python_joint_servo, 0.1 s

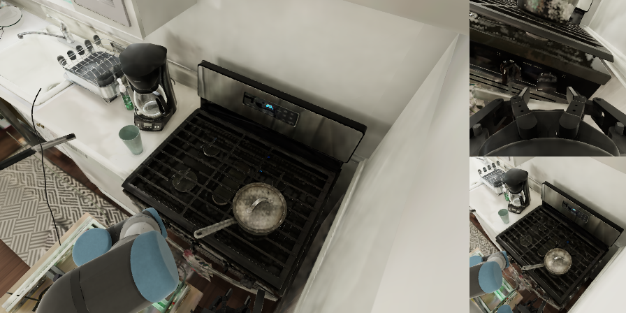R joints -297 -55 131 -119 -36 -163, 159 -418 -33, 91 2 -40, 15 -94 31, 62. Camera 16 -482 1036, 49 31 -82, 54 -84 1
arm.servo_j([-5.188, -0.967, 2.289, -2.072, -0.635, -2.839])
arm.gripper.move(0.062)

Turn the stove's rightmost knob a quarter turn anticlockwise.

finish()
